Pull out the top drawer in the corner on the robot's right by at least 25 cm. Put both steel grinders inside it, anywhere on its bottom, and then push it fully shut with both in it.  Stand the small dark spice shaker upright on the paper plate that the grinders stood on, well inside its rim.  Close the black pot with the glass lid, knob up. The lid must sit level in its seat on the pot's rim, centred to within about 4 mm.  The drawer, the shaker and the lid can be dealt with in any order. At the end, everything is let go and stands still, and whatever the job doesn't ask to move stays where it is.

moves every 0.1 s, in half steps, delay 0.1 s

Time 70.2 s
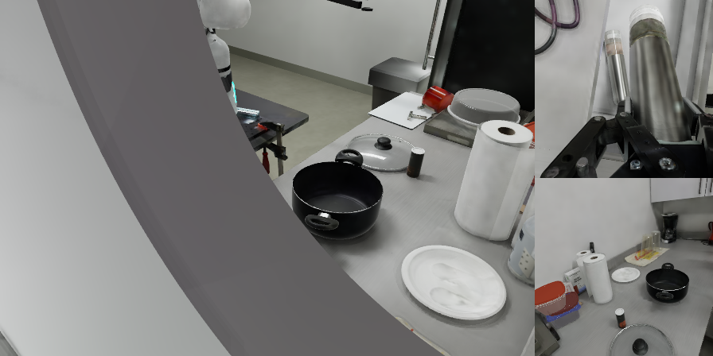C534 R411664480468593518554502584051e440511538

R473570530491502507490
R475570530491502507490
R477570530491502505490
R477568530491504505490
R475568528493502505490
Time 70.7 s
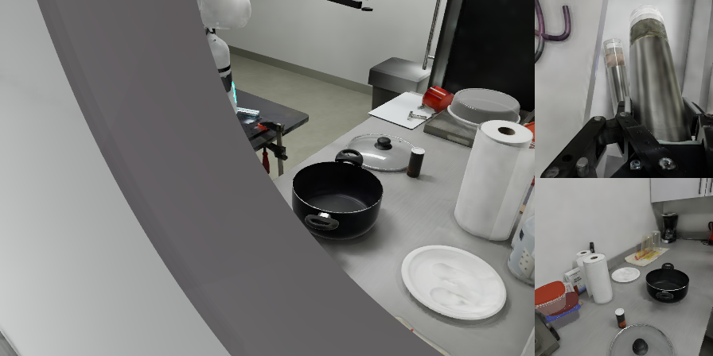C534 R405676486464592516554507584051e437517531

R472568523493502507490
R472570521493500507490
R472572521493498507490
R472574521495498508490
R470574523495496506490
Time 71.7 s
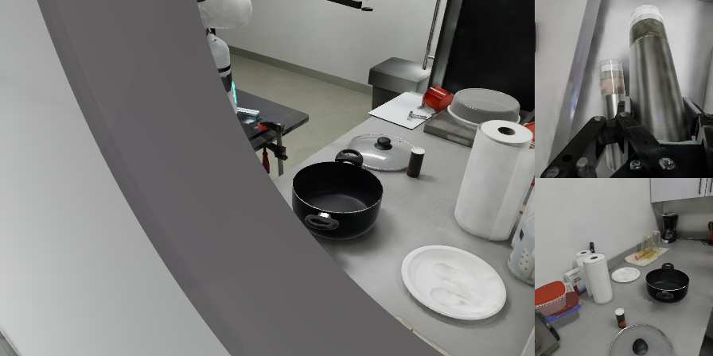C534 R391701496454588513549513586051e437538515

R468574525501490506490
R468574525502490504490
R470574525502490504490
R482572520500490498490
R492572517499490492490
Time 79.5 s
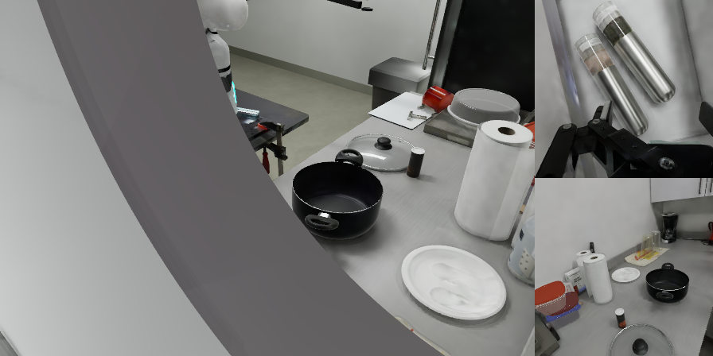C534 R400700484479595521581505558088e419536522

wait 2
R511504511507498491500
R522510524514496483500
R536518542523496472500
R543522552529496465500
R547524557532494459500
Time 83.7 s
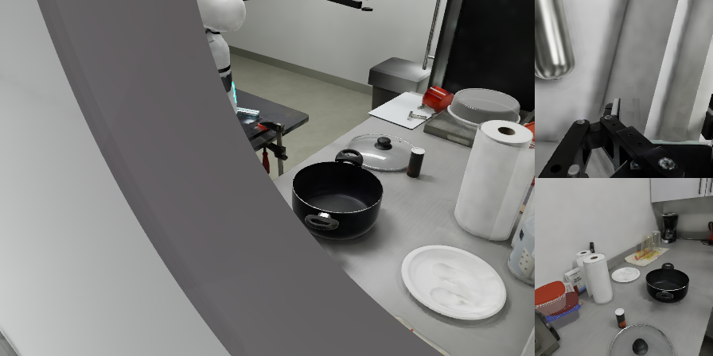C534 R415718492499590543539460583073e408557520

R455462423462468515490
R455462423463468513494
R458462430467470513491
R460464432469472511500
R469466447475478510495
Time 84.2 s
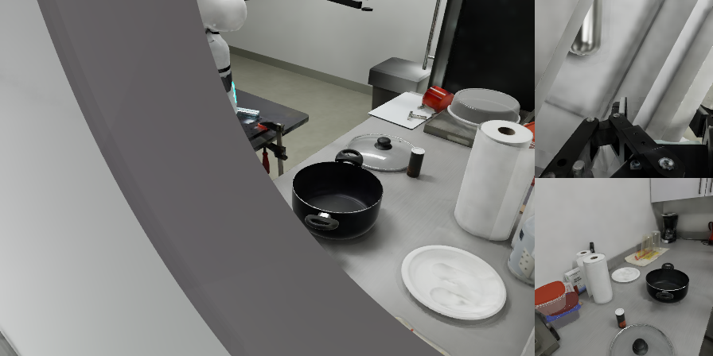C534 R408716479486597522521482596059e411552519

R476468456481484508500
R485472472487492505500
R490474481491496505500
R491476485492500503500
R493476485494500503500
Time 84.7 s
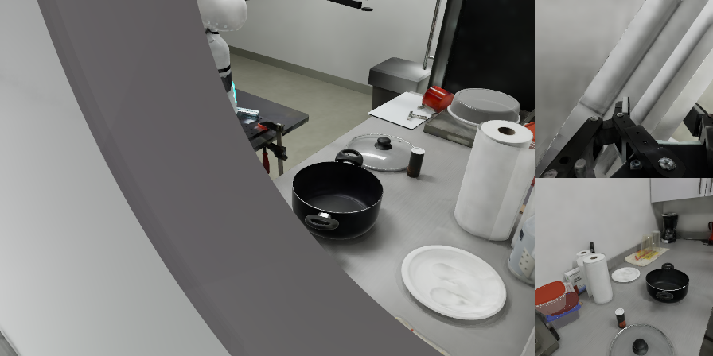C534 R405714475483598513512489599056e413551519

R496456498494500503500
R499436508494500503500
R502418518494502503500
R505408531
R505424531
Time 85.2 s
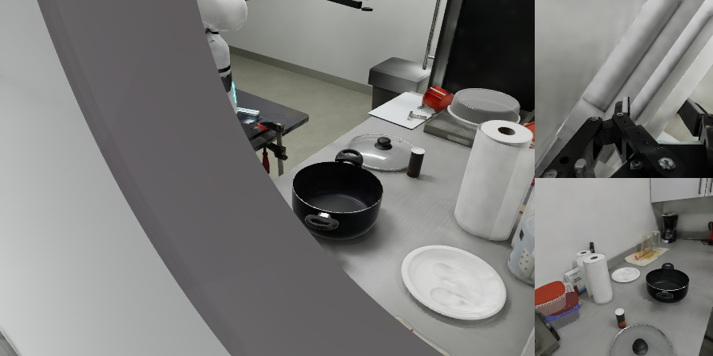C534 R405709474482598510511492599056e414547520

R505448529
R508470527
R506486523
R506492521
R504492516
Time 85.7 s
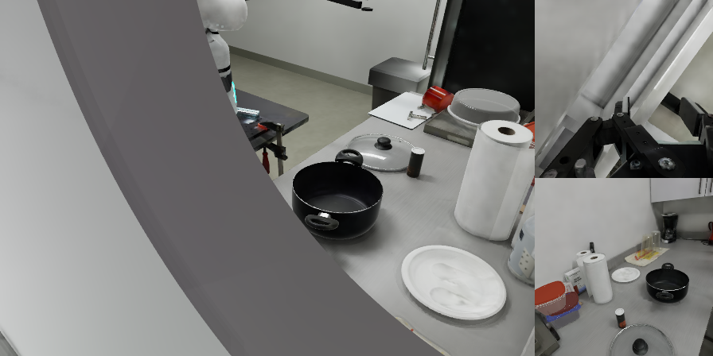C534 R405702476481598510511492599056e416539523

R503492512
R501492508
R500494504
R498496502
hold
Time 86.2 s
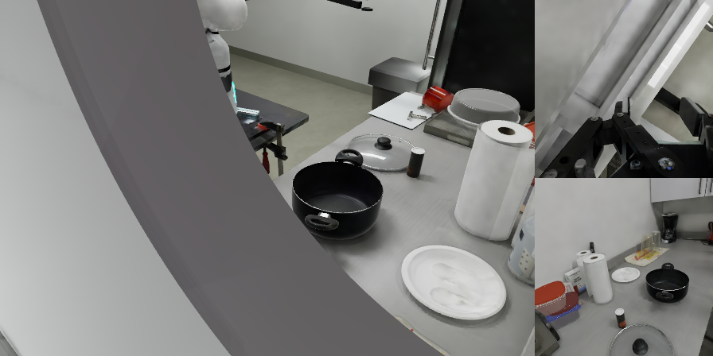C534 R406701478481598510513493599056e416538523

hold
hold
R502502498
R502502498
R502502498
R502502498
R502502498
R502502498
R502502498
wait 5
R512506501504492502486
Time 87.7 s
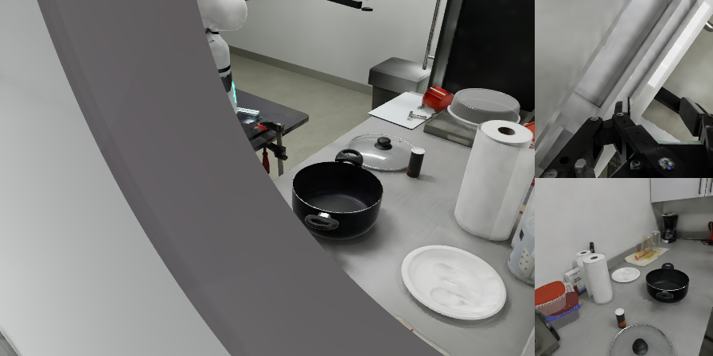C534 R406701478482598510513493599056e416538523

R524508504507484507486
R541510508513474509468
R551512511517468514477
R551518509519466516462
R545522508519468516470
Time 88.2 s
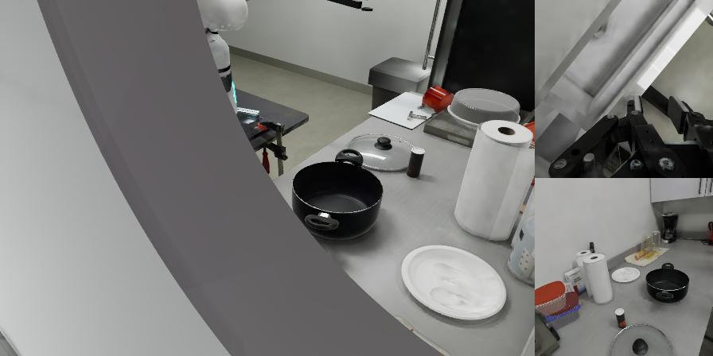C534 R412702479478597511501489599029e419539521

R526538502515476513476
R506552497511482511484
R487556489507490509493
R477556488503494508500
R475542490503496506500
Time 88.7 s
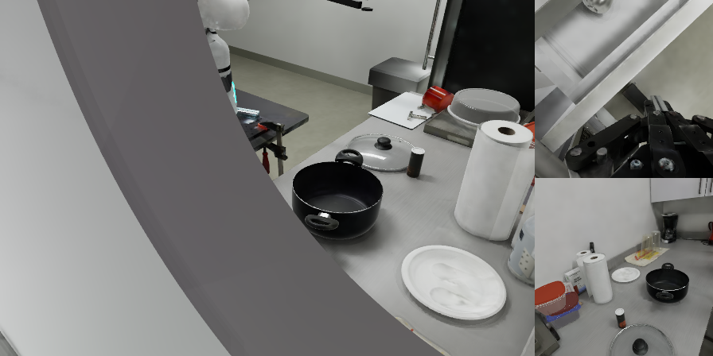C534 R419708479472595514490483598000e424543516

R481528490501498506500
R481516486501494506500
R480510482499492508500
R476510480499490508500
R474510481499488508500
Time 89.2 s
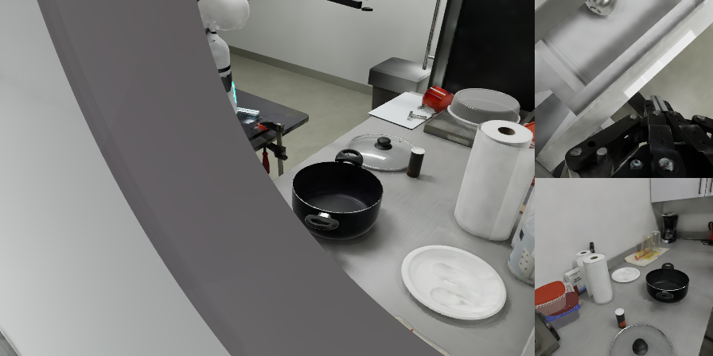C534 R416712478471595513488483598000e423547515

R476512480499488506500
R476514480499488506500
R476516478497486506500
R474518475497482506500
R465522469493472505500
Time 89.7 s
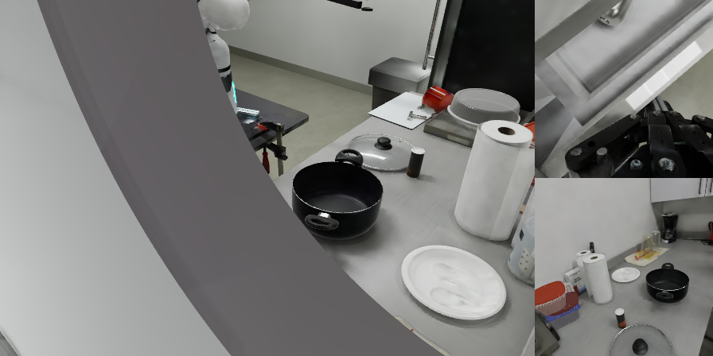C534 R413712476468594511483483597000e423548514

R454524457491466507500
R437526446485460511500
R426528437483458514500
R420530436478460518500
R421532438476464520500
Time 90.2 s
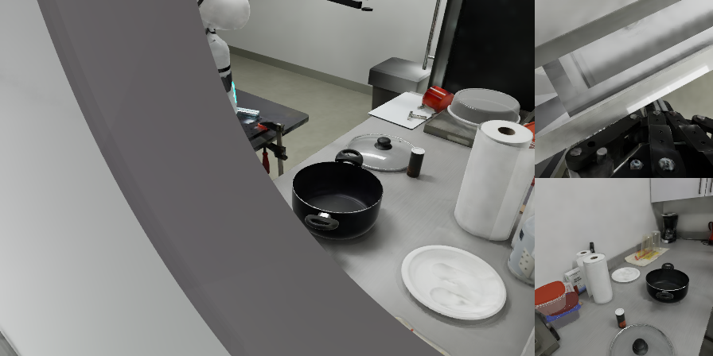C534 R407716473465594498461488591000e424552513

R425532443476468522500
R431532447476472522500
R434532454476476524500
R438528456476478524500
R451520461480486518500
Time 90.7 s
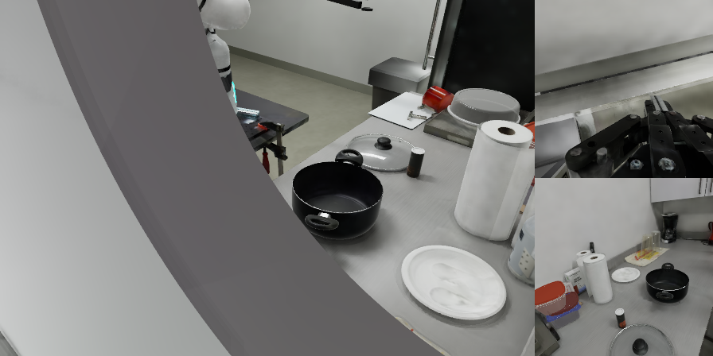C534 R396721468457588477443493582000e424558511

R459516464483492512500
R465512467485494511500
R465510467487494511500
R463508466487494511500
R463508466487496509500
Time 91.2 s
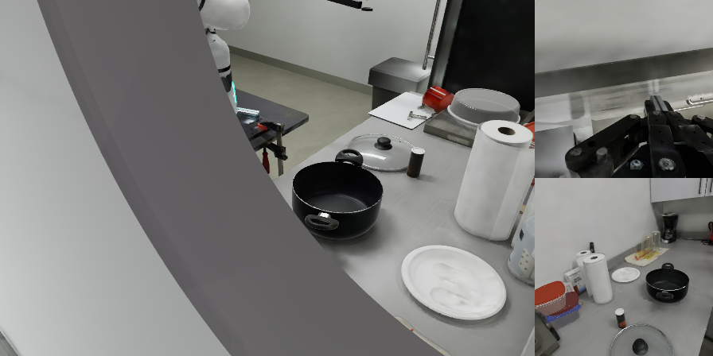C534 R392723466454583468438495578000e422561511

R463508466487496509500
R467506469489498507500
R467504467491500507500
R469504467491502505500
R469502465493502505500
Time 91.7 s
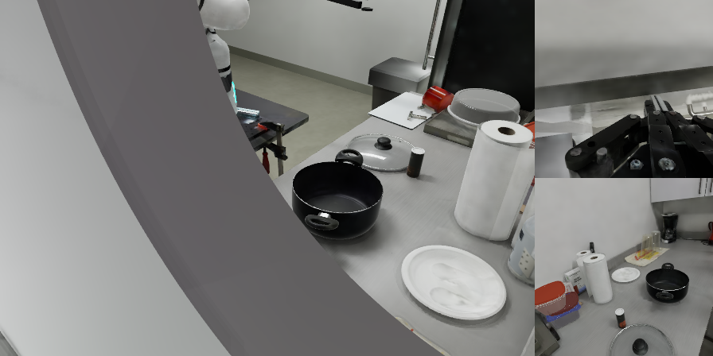C534 R389724464453581464435497576000e421563511

R473502467493500505500
R475502471494500503500
R478502476496500504500
R482502478496500504500
R484502480
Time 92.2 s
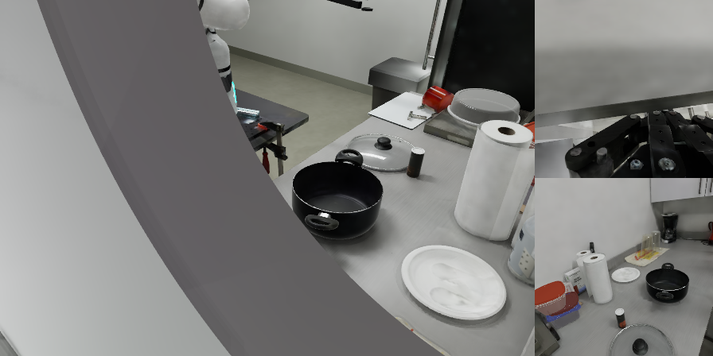C534 R387724462453580463435497576000e421564511

R484502480
R486502483
R487502485
R487500485
R487496485
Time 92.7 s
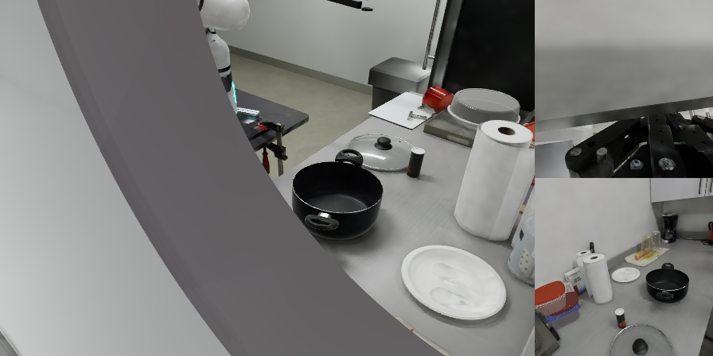C534 R387725462453580463436497576000e420565511

R487494485
R487494485
R503480490496510500500
R516466496494520497500
R540446506493536493500
R561428516491544491500
R578412529491550489500
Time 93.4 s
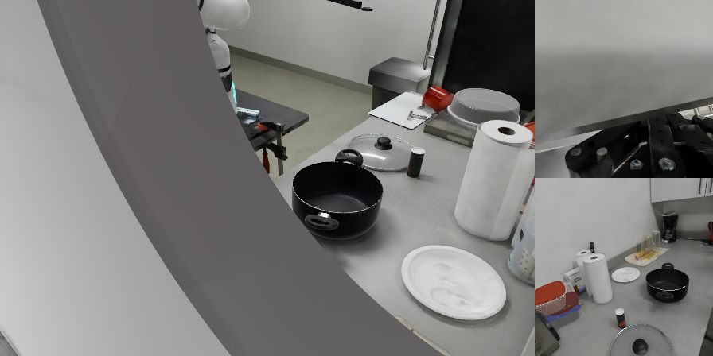C534 R388724461451580466444501583000e421564511

R588404546493552487500
R589396559497554488514
R584390564499554488505
R572376567501554486515
R562364566505554486508
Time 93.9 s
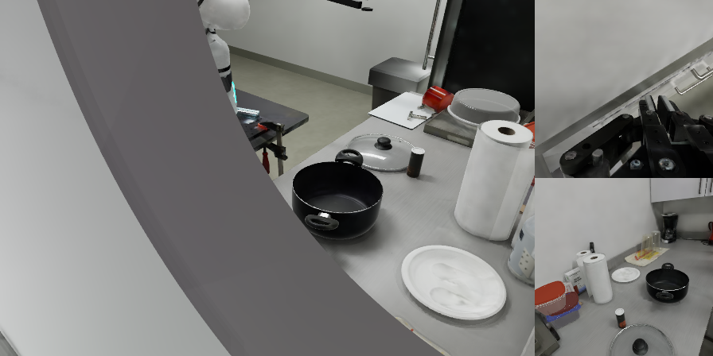C534 R401711461449583478474510596010e425550513

R552354567507552487526
R548348565509550485517
R550348567510548483530
R548350569512548481523
R546352571512548483529
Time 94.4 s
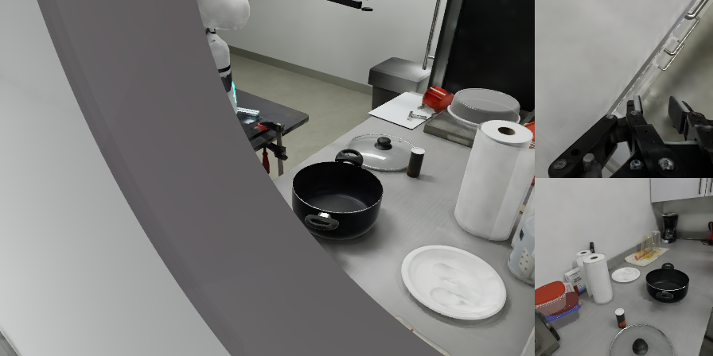C534 R408688463453588495511511599039e429531522

R545354573512548483521
R547356573512546483527
R547360573512546483518
R543376572511540485521
R540390570511534487512
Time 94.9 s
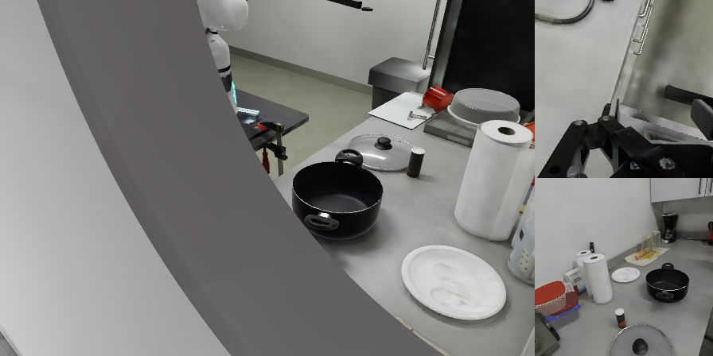C534 R414663466465593510544506590077e433514535

R532430565511522491510
R527462559511510495500
R523486554508504497500
R521498550508500497500
R520500548508500497500
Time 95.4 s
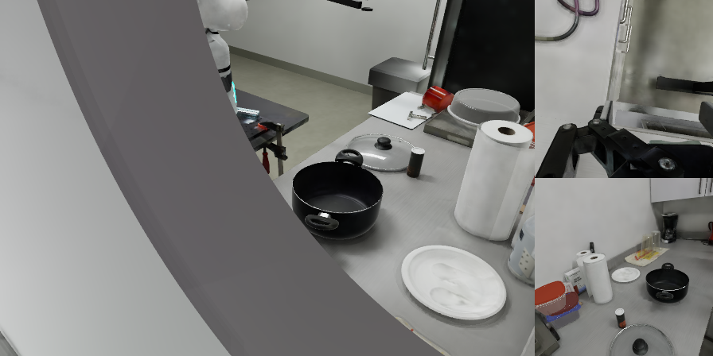C534 R416652469470594515554504584088e437508543

R520498544508500497500
R515494536506500497500
R510490523
R503490512
R500494504
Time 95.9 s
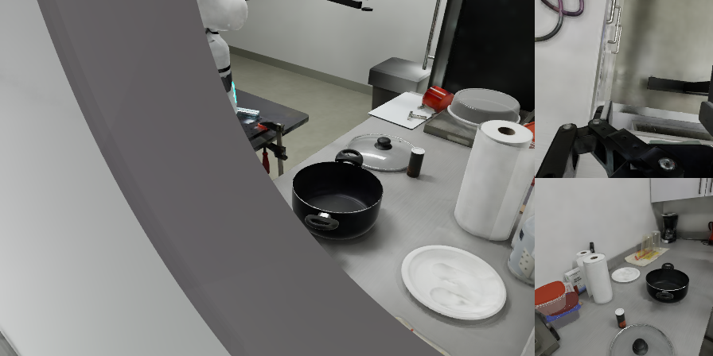C534 R419652474472594518555500584088e438507545

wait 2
R500504496
R500504496
R500504496
R500504496
R500504496
R500504496
R500504496
R500504496
R500504496
R498504496
R498502496
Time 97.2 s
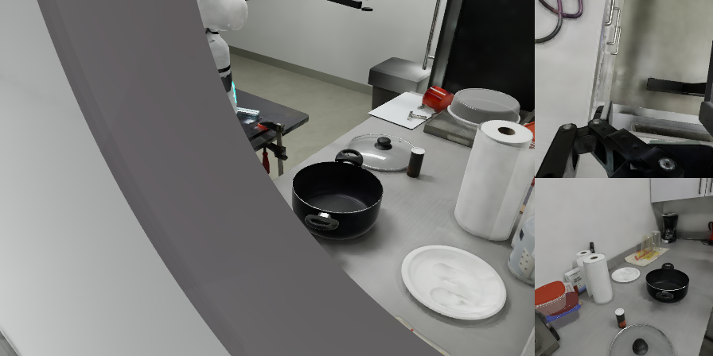C534 R419651475472594519555500584088e438506546

hold
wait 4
R504500500e502500498
R516502496e506500497
R535504489498496500500e513502493
R560506480498494498500e519504488
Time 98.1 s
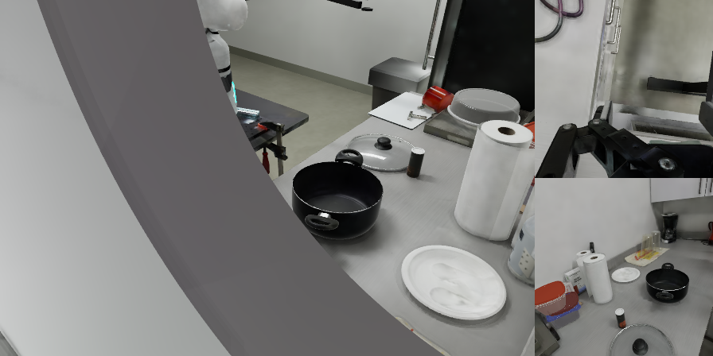C534 R419652474472594519555500584088e438506545

R587508472496494498500e530504483
R612510466494494495500e538506477
R630512464494494495500e547508474
R648514466492494495500e555508473
R664518469490494495500e561510474
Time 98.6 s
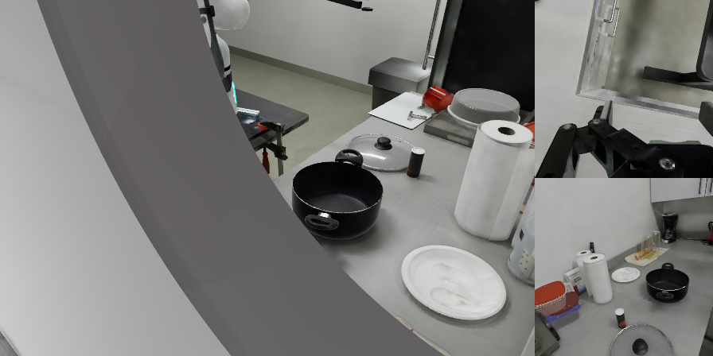C534 R437653470475595516549498587088e444507542

R679520475491492493500e569512474
R693522482491492493500e576512477
R704522493491492491500e584514480
R712522506489492491500e592514487
R721522521489490491500e597514493
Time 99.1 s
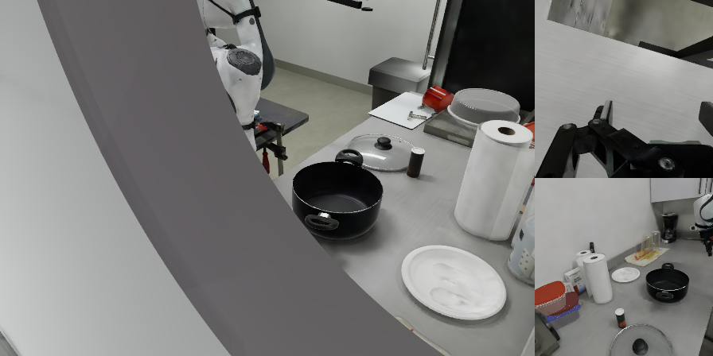C534 R474655468479597512541498591088e457509538

R723522539491490491500e602514502
R726522555491490491500e608516510
R724522571491490491500e611516520
R721522587491490491500e612516531
R715520605491490491500e611518543
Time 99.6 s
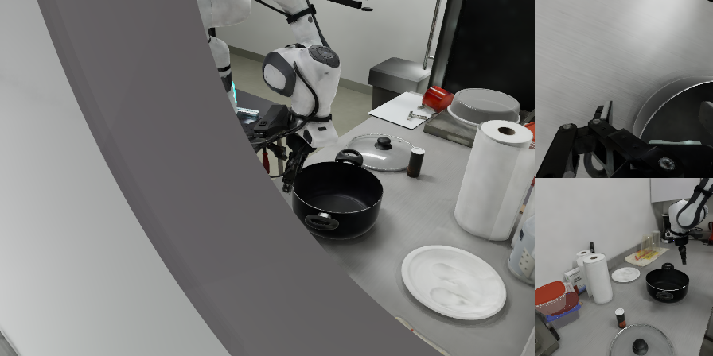C534 R518659479484598508531497595088e476511540

R708520620491490491500e610518552
R696518633491490491500e605518562
R683518644491490491500e600518572
R669516650493490491500e591518581
R654516657493492491500e584518586
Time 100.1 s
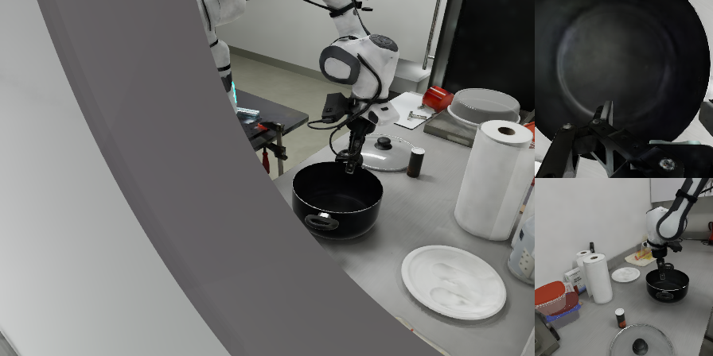C534 R558662508489599505520497598088e495514550

R640514660491492491500e576518591
R625514662491492491500e565516595
R609512661491492491500e555516598
R596510656493494489500e547516597
R580508648493496489500e537514594
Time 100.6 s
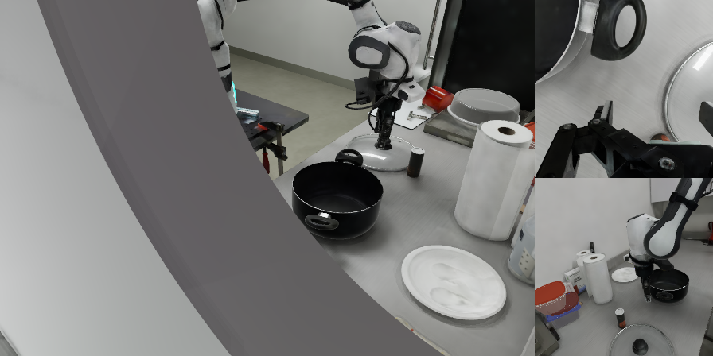C534 R583664543493600503510497599088e508516567

R567508637493496489500e528514589
R557506624493496491500e522512582
R546504609493498491500e517512574
R540504592493500491500e512510565
R531504571493502491500e507508555
